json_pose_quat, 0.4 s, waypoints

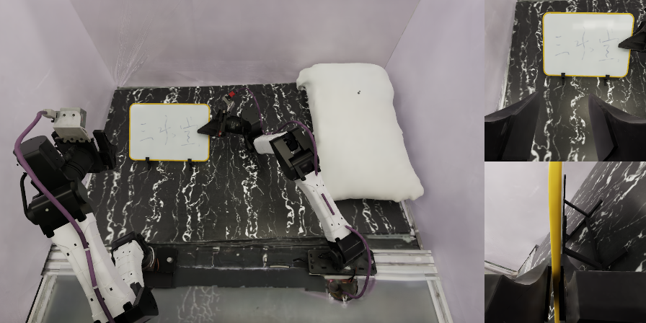R 454 153 90, 17 98 8, 54 -3 -84, 7. L 206 343 344, 94 1 -35, 1 -100 0, 53. Camera -187 -30 926, 51 3 -86, 1 -100 -3
{"right": {"position": [0.454, 0.153, 0.090], "rotation": [0.685, -0.665, -0.132, -0.266], "gripper": 0.007}, "left": {"position": [0.206, 0.343, 0.344], "rotation": [0.005, -0.822, -0.003, -0.570], "gripper": 0.053}}

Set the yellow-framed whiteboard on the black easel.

{"right": {"position": [0.454, 0.152, 0.087], "rotation": [0.687, -0.665, -0.127, -0.263], "gripper": 0.043}, "left": {"position": [0.206, 0.343, 0.345], "gripper": 0.054}}
